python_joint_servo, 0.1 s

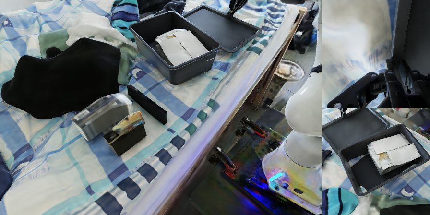R joints -39 42 -11 -70 34 106 -56, 577 -467 58, 28 32 -90, 3 94 34, 17. Camera 76 495 563, 48 -43 -76, -70 -71 -3
arm.servo_j([-0.685, 0.736, -0.199, -1.223, 0.598, 1.855, -0.974])
arm.gripper.move(0.017)

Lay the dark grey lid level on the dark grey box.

arm.servo_j([-0.752, 0.803, -0.197, -0.965, 0.591, 1.634, -0.905])
arm.gripper.move(0.000)
